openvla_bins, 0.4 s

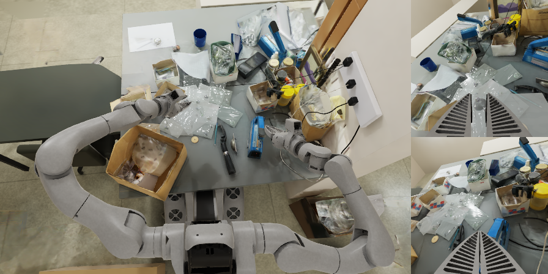R 284 -42 1204, -34 -36 87, 94 -10 33, 0. L -89 -174 1233, 45 -24 86, 55 83 -5, 27. Camera 1357, 1 -38 -92

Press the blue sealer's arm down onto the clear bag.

128 128 128 128 128 128 0 43 165 93 102 114 142 0
